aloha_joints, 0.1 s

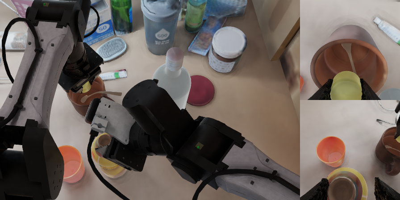R joints 44 83 64 -26 -16 -15, 259 87 201, 29 67 -68, 91 -41 -1, 54. L joints -12 127 119 -82 0 -50, 419 140 118, -1 0 -100, 61 -79 -1, 30. Camera 60 30 828, 39 -5 -92, -12 -99 0
[-0.218, 2.220, 2.072, -1.429, 0.004, -0.878, 0.32, 0.769, 1.457, 1.125, -0.460, -0.283, -0.269, 0.57]

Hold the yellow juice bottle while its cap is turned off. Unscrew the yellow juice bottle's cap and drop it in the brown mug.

[-0.223, 2.214, 2.003, -1.370, 0.000, -0.880, 0.00, 0.769, 1.457, 1.125, -0.460, -0.282, -0.269, 0.57]
